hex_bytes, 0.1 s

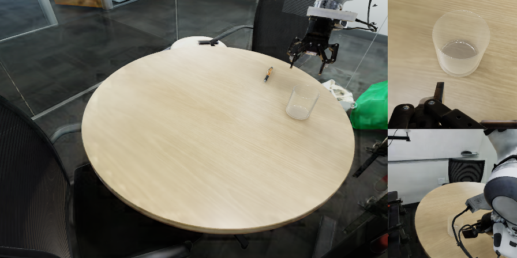R 384 400 687, -27 78 -57, -90 1 43, 88. Camera 512, 1 70 71, 100 -1 0

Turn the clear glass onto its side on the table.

81E7D481C7FA82880B000
